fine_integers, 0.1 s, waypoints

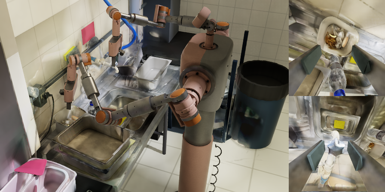R 556 -88 296, 7 4 -100, -14 99 3, 44. L 658 262 204, 23 -7 -97, 32 -94 14, 60. Camera -251 1455 1240, 31 -77 -56, -93 -37 0
55633,-8794,29619,-2142,30628,548,4381,65837,26226,20420,29736,5153,3221,6039

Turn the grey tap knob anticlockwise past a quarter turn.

55308,-9108,33575,-2245,30606,553,4423,65919,26130,20644,29866,5111,3174,5988
